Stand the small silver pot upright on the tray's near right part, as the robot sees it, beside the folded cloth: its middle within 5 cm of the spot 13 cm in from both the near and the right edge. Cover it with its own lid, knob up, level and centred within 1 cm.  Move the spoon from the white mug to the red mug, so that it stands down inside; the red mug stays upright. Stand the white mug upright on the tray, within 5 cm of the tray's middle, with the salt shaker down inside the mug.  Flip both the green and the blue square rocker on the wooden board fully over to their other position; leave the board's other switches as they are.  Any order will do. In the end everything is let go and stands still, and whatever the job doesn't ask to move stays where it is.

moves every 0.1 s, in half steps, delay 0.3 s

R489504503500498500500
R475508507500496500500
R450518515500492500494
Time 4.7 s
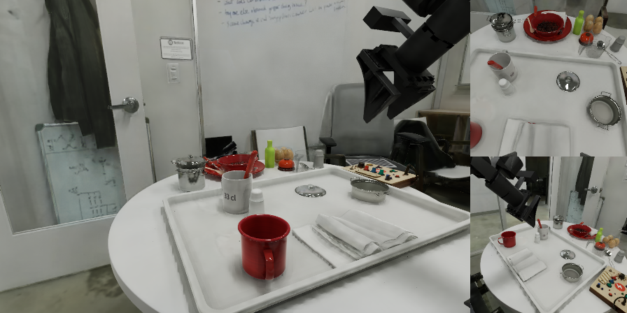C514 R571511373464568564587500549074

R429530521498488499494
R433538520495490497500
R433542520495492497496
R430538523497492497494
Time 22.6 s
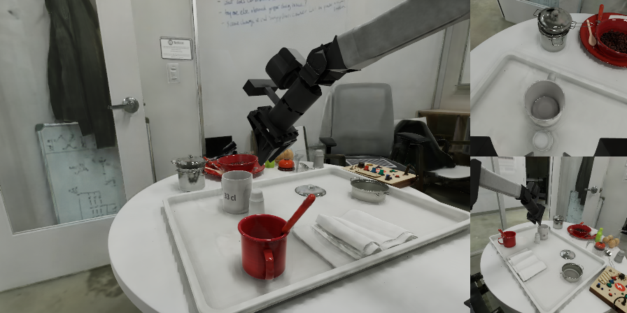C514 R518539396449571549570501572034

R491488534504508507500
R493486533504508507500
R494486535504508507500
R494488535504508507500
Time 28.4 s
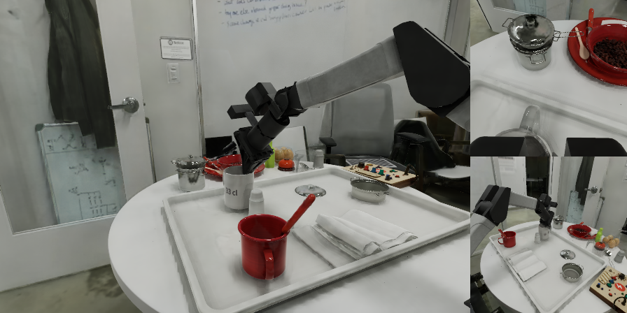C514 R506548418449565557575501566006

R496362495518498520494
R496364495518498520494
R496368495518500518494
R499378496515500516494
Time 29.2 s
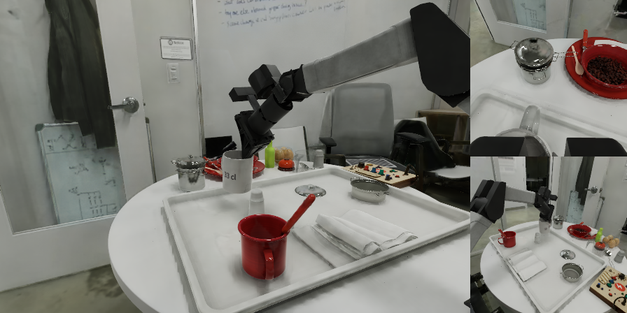C514 R506541418448562559575501566006

R497408497512500513494
R497436497509500510494
R497470497504500505494
hold
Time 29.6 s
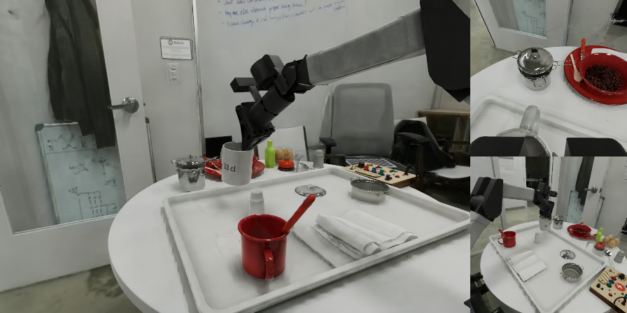C514 R506531419445556562575501566006

R499514498
R500514500
R500514500
R499514498
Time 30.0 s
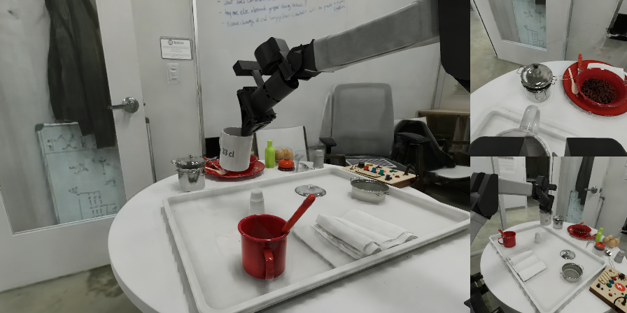C514 R506525419443552563575501566006

R499514498
R500514500
R500514500
R500512500
R500512500
R514512504
R528510510497502497494
R555512515494504495494
R582510523492508494494
R595504524491508492494
R600484514494508493494
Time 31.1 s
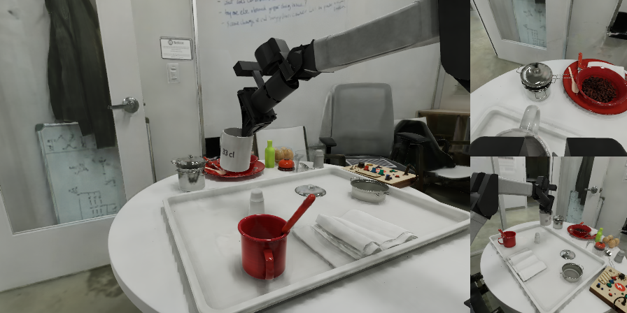C514 R507526419444554563575502566006

R594462501499506496494
R590454486499504498494
R579470472499502498494
R573496459499502496494
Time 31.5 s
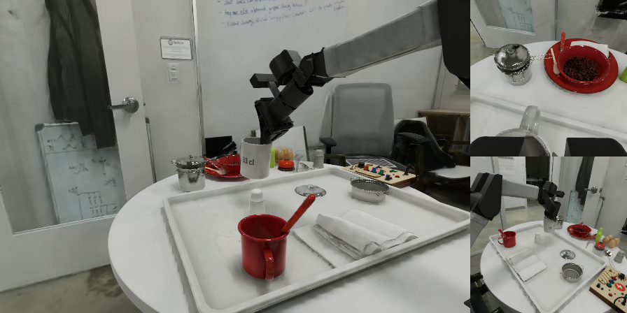C514 R524533423452563562580502559006

R561514459499502496494
R551534455496502495494
R548542457497502497494
R543534462
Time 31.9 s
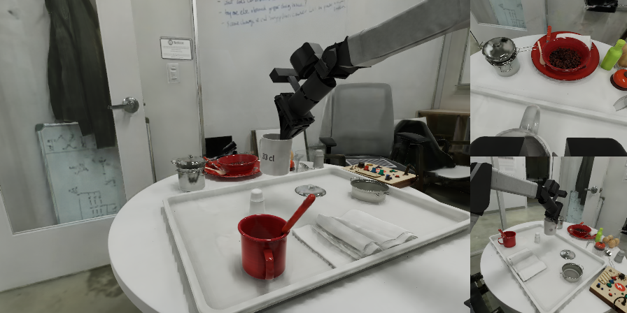C514 R534531419455564562582503557006

R545534462499504496494
R543534462
R538528468501506498494
R534530475501506498494
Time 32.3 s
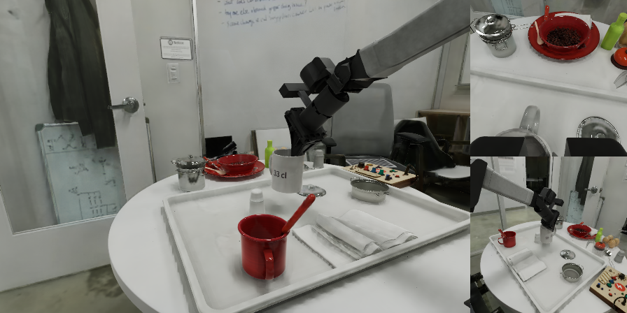C514 R541542411457568560583503556006

R529526485501506498494
R524522489
R521510494
R518508499
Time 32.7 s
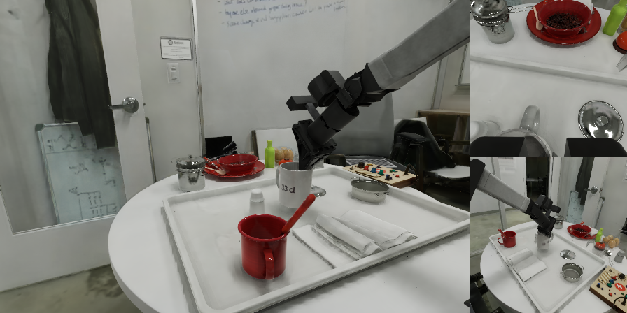C514 R544549406458569559583503555006

R516508499
R516512499
R518518499
R518520497
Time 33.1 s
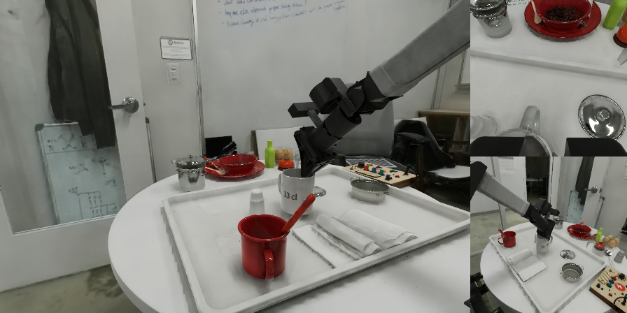C514 R545552406458568560583502555006

R518524497
R518528497
R518528497
R518526497
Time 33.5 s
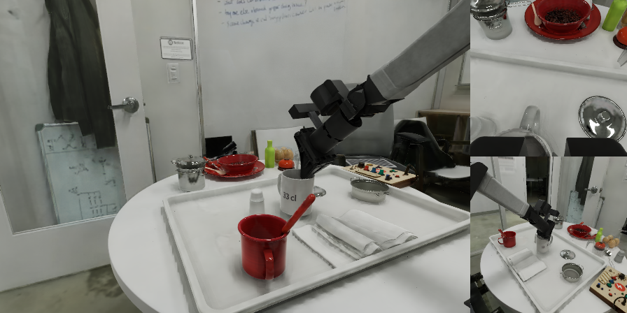C514 R545552406458567561583502555006

R518524497497504497494
R520526496497504497494
R520524496496504495494
R520524496496504495494
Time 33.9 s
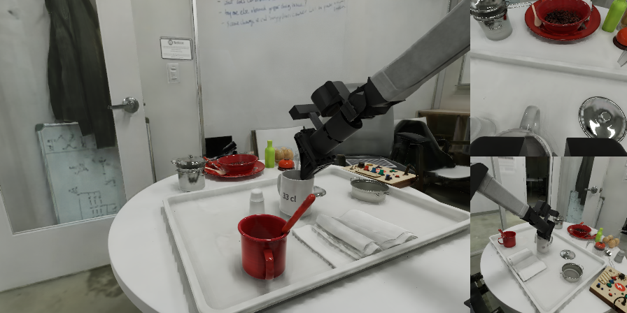C514 R544553406457566562583502555006

R515520495497504497494
R510516497
R504510499
R500504500
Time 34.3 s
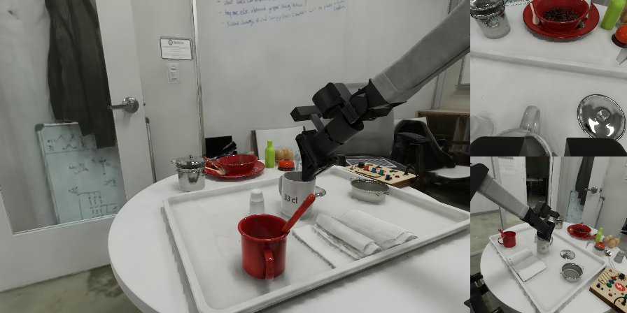C514 R546555406459567561584502554006

R500506500
R500504500
R499504498
R499504498
R499504498
R500504500
R500504500
R500504500
R500504500
R500504500499500498522
R500504500499500498522
R499504498499498498519
R501504498
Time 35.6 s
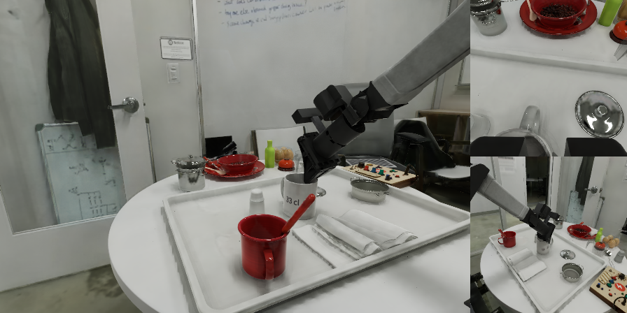C514 R547555406459567562585502553007

R501504498
R499504498
R499504498
R500488500502500499500
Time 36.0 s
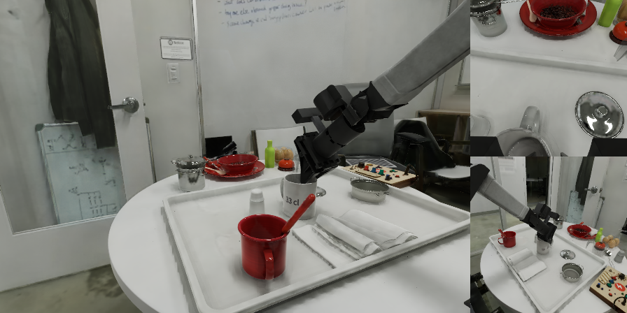C514 R547555406459567562585502553028

R498470501505500503500
R497436503512498507500
R493404506518498511500
R473394493512494507504
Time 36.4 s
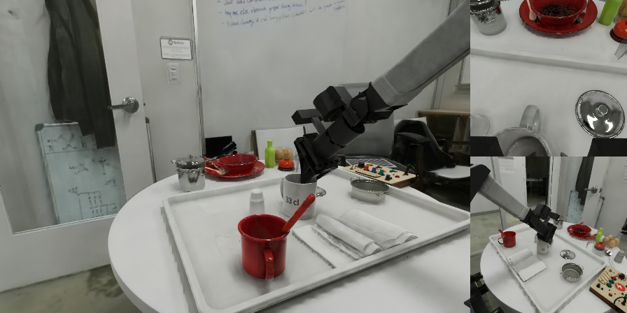C514 R547556406460568562585502553028

R453396481506490500500
R429416478498486494513
R407430469493480492511
R423448479496484493505
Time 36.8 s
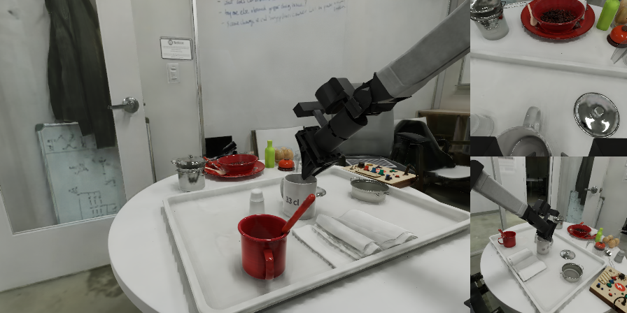C514 R547550405459568561584502553031

R429478478491486490507
R436498473485486484508
R437496477488488487505
R436490482493488492500
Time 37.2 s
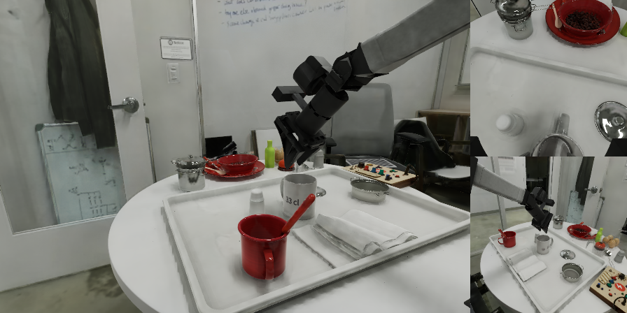C514 R535542398459576551579502562047

R447488484494490495500
R453490489496492495500
R459494487496492495500
R463496488497494497500
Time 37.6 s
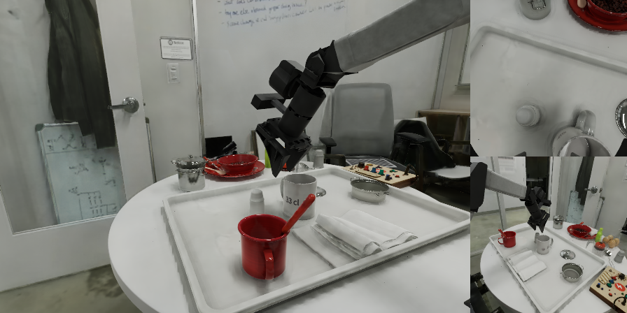C514 R527544394463584540574501567052

R468494491498494499500
R471492492
R471490492498496501500
R471492488498496499500
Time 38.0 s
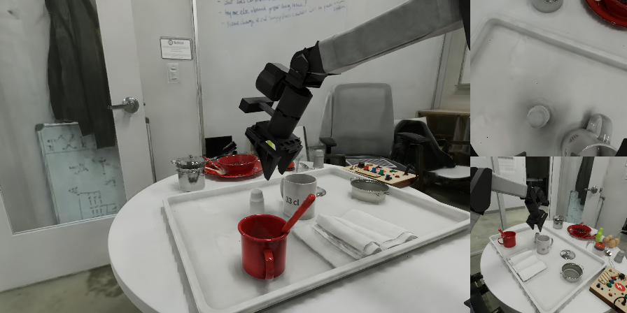C514 R523546392465587535572501569052

R467494489498494501500
R472492492
R479490494
R484488494
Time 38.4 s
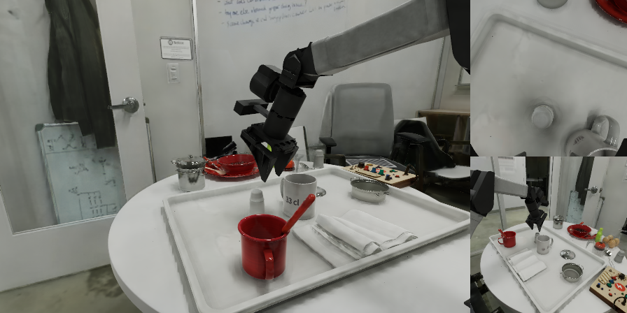C514 R520547391466588533571501570052

R484486496
R484486496
R484488496
R486490496
R493496496
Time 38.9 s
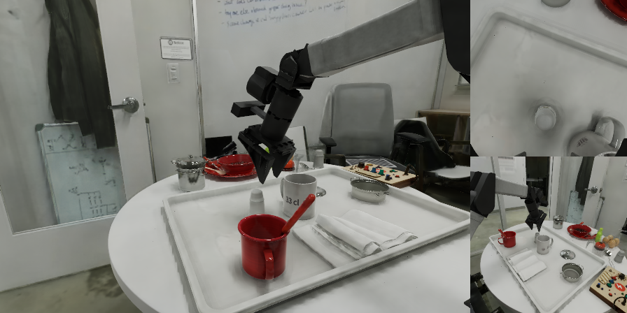C514 R520547391466588532571501571052

R498498499
hold
hold
R495512504498502499500
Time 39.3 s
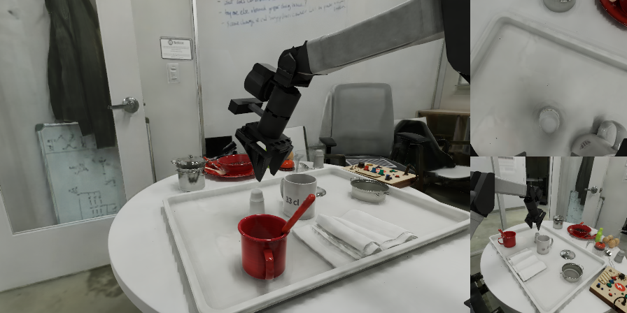C514 R518546390465588533570501572052

R492524509
R487542512497500497500
R486552515496500495500
R486546515
R487536512
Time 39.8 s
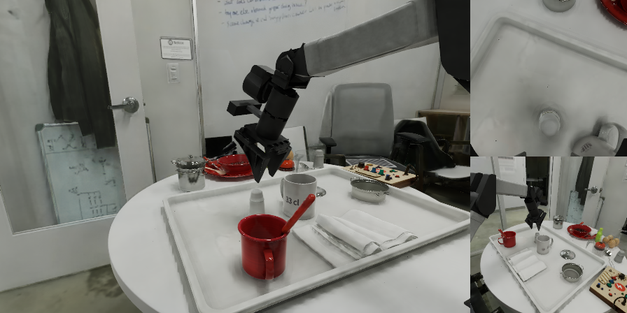C514 R517548391466588532570501571052

R489524512
R486516515
R489512512
R489514512
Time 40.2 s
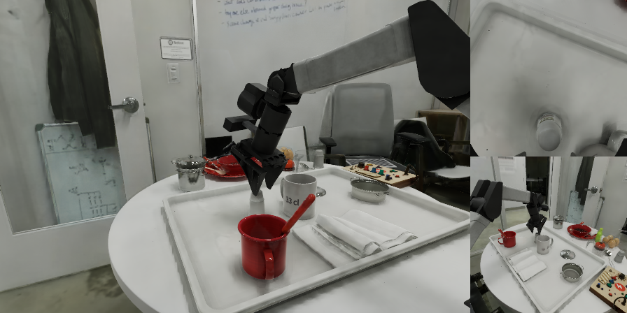C514 R516556392468590530570501571052

R490516509
R491516511
R492514509
R492508509
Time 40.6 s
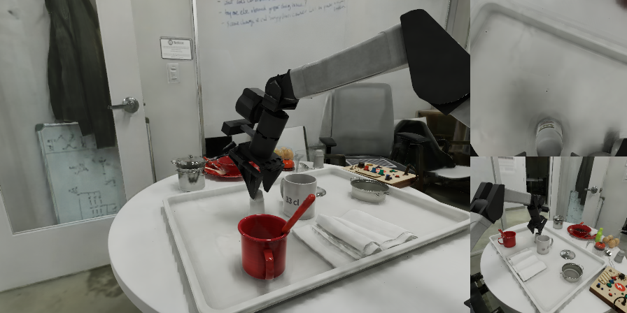C514 R514559394468590530570501571052

R493504506
R495500506
R495500506
R497500505
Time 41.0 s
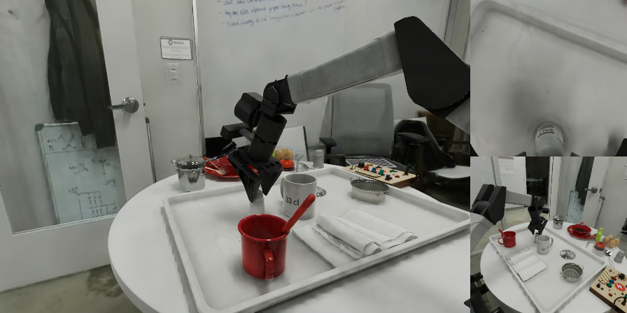C514 R514561394468590530570501571052

R497500505
R497500503
hold
hold
R498502501498500499460
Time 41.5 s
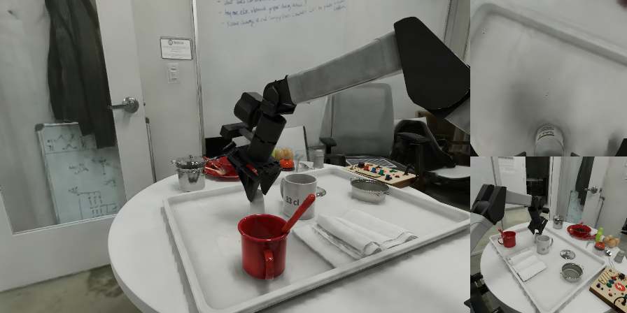C514 R513560395467589531570501571052

R500502500498500499460
R501502498498500499463
R505502496498500499470
R505502496499500498470
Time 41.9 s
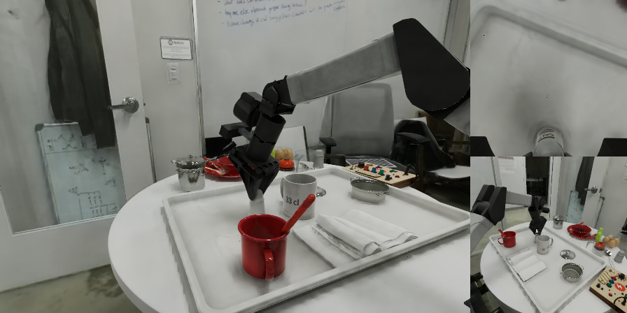C514 R512560396467589531570501571030

R505502496499500498470
R504488499501500502490
R502472499503500503490
R500438500509500508490
R499406504512500513490
R504374505515502516490
R508352506518502518490
R526338511515506514490
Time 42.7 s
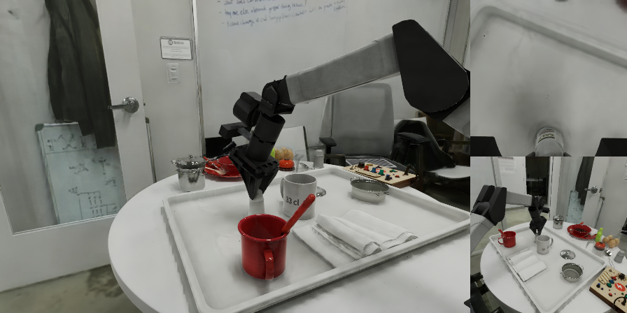C514 R512560396467589531570501571030

R544334514509510510490
R565346522507514508490
R586358535507520508490
R593408533503520503490
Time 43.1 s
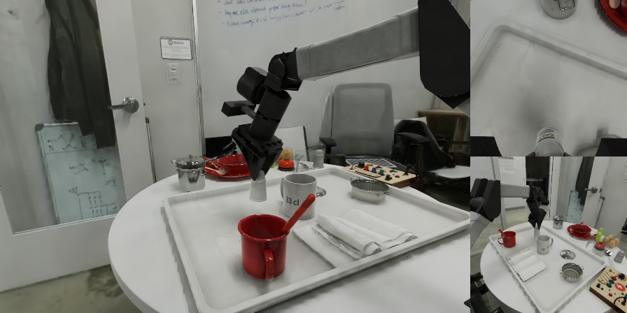C514 R514545394465588532570502571030

R579442528506518505490
R561462517505512503490
R551474503502510501490
R543478504502508501490
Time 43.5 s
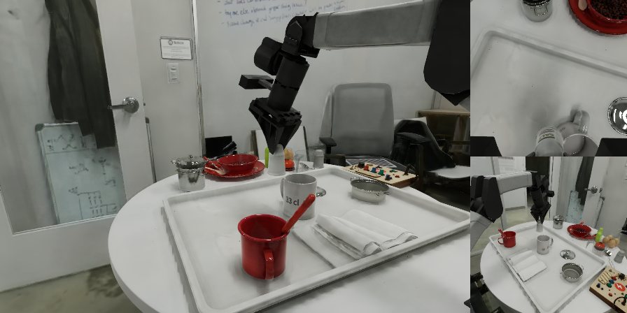C514 R526531397469589534576502565030

R539476505503508503490
R536472508503506503490
R534468509506506505490
R533470507506506505490
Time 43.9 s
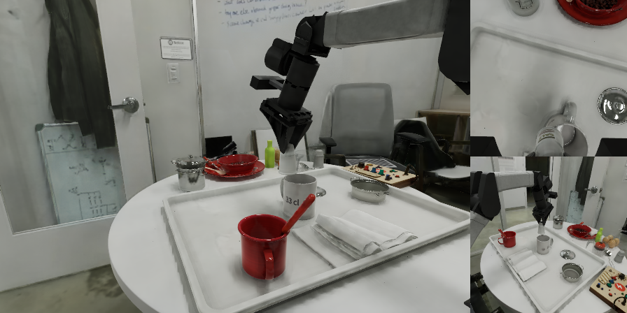C514 R533533398473590533579502562030

R533472505505506503490
R533472505505506503490
R526470505506504505490
R522468504507504504490
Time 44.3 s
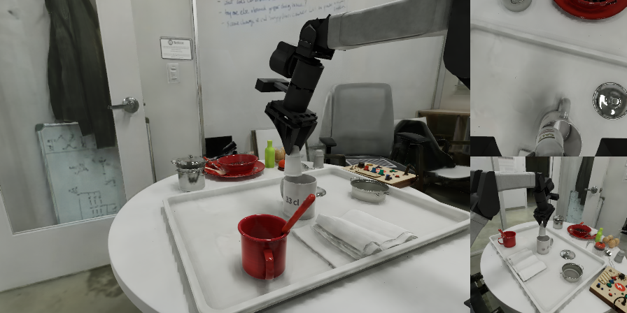C514 R536533398474591532580502560030

R518464505507504504490
R516464504507502504490
R516464504508502506490
R516464504508502506490
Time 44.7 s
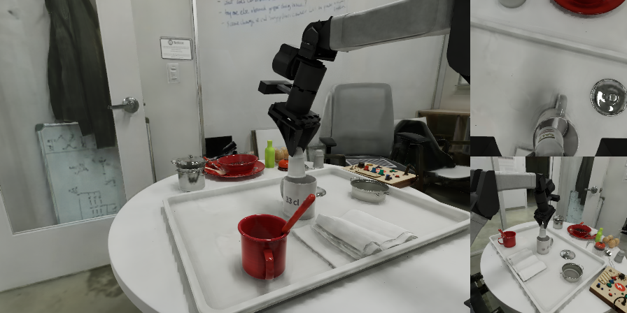C514 R537534398475591532581502559030

R512468505507502504490
R509480503
R503496503
R501506502
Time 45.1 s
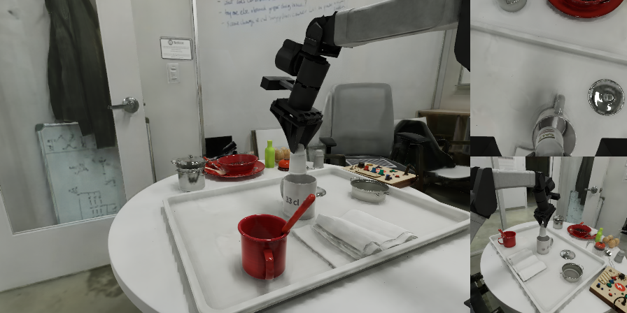C514 R539530399473590535581502558030

R501506502
R500506500
R500506500
R500506500
R500506500
R500506500
R500506500
R500506500
R500504500
hold
R504518501
R509534503498502501490
R511554501
R507554502
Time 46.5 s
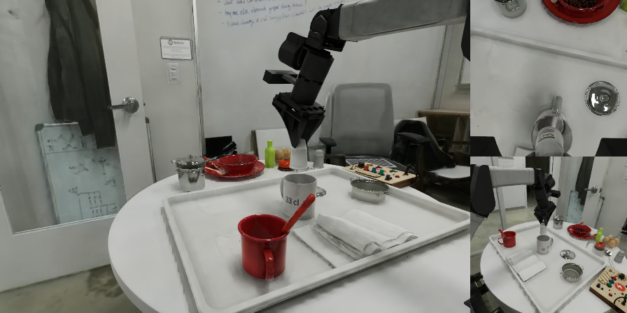C514 R539530399473589536581502558030

R501552502
R498546501
R498524499
R498520499
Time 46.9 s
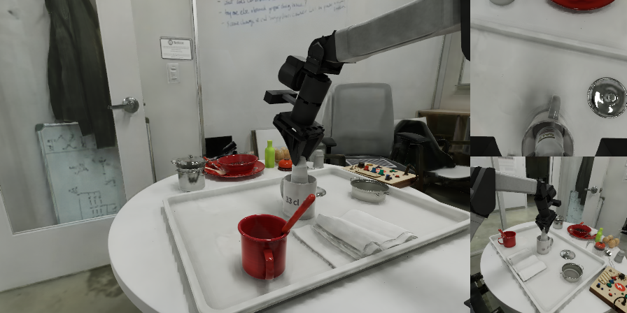C514 R540542400474590535582501557030

R495520504
R496524501
R499516498
R499516498
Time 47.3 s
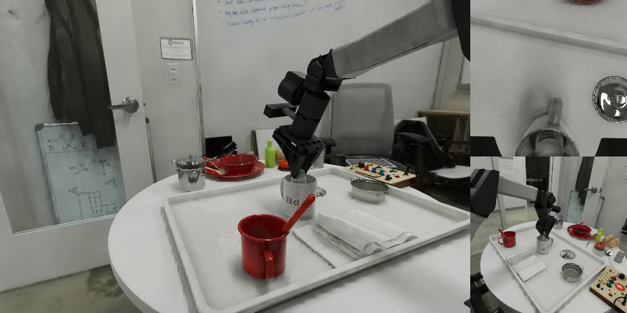C514 R540550401474590535582501557030

R499518498
R499520498
R499518498
R499518498
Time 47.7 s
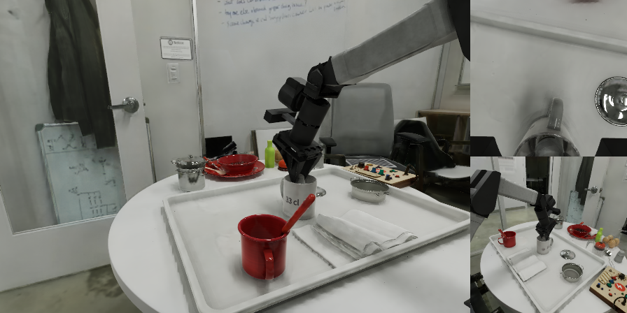C514 R540553401473589536582501557030

R499520498
R501524496
R501524496
R499518498
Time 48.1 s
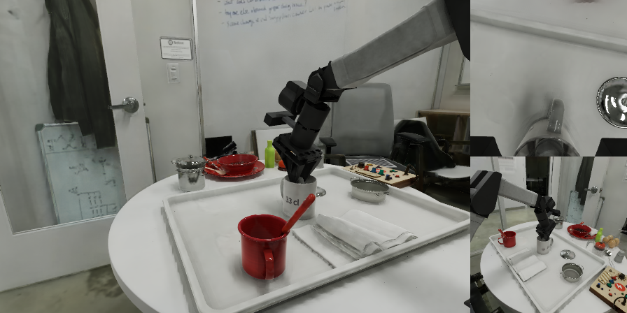C514 R540555401473589537582501557030

R499514498
R499512498
R499512498
R499512498
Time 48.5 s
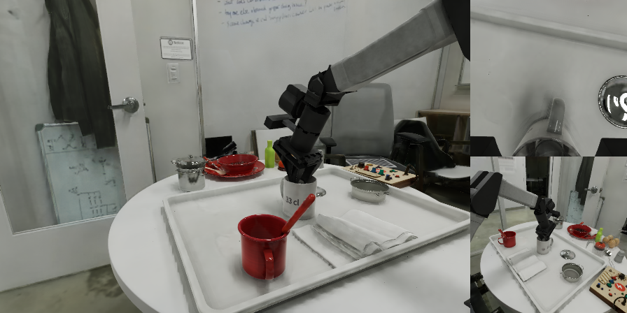C514 R540557401473589537582501557030

R499512498
R499512498
R499512498
R499512498
R499510498
R499504498
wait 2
R499500498500500500514
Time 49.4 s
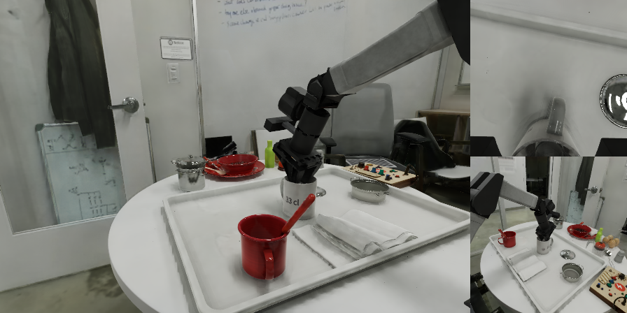C514 R540558401473590536582501557030

R499500498500500500510
R499500498500500500509
hold
hold
hold
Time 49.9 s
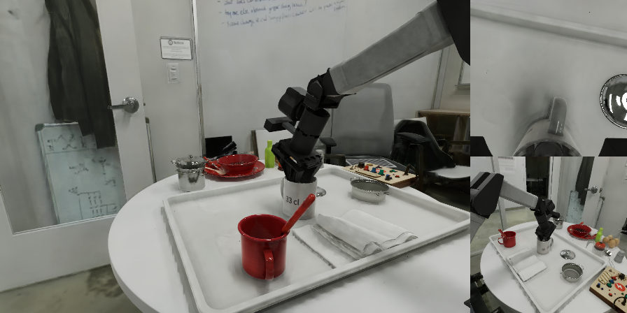C514 R540558401473590536582501557039

R498482501502500501500
R498466501506500505500
R497434503513500509500
R495404506519500513500
R503378510521502515500
R509360516524506518500
R539386520516512512500
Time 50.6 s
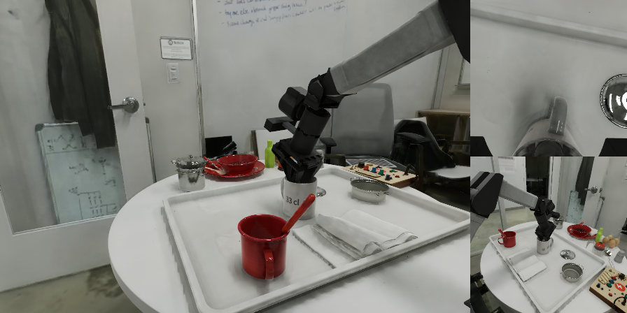C514 R540557400473589536582502557039

R569418521506518507500
R586446522501522502500
R588456524498522501500
R585456518498522501500
